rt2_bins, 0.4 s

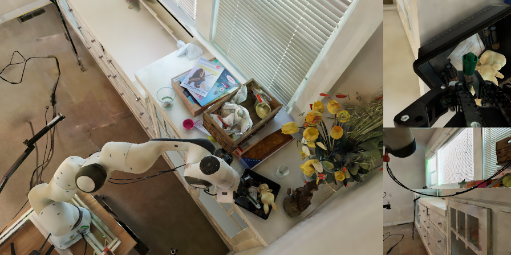R 599 -592 82, 27 -43 -86, 92 -15 37, 16. Camera 239 -595 1245, 34 29 -89, 66 -75 0

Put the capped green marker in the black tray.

0 132 119 106 130 127 115 255
